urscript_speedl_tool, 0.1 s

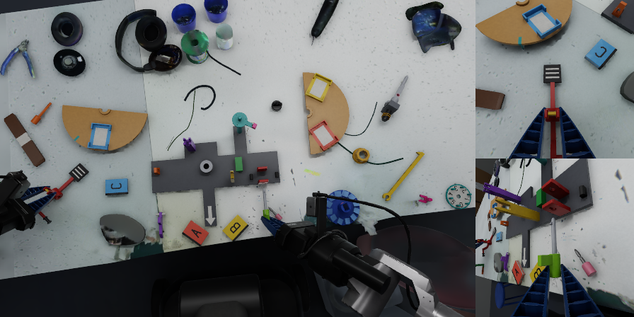R 73 820 -14, -65 63 42, 72 69 6, 15. L -463 810 52, 41 79 45, 74 0 -67, 18. Camera 859, 0 99 17, 100 0 0

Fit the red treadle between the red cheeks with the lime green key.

speedl(in_tool([0.000, 0.000, 0.000, 0.00, 0.00, 0.00]), a=5) # right
rq_move(255) # right
speedl(in_tool([0.020, 0.000, -0.036, 0.00, 0.00, 0.00]), a=5) # left
rq_move(241) # left
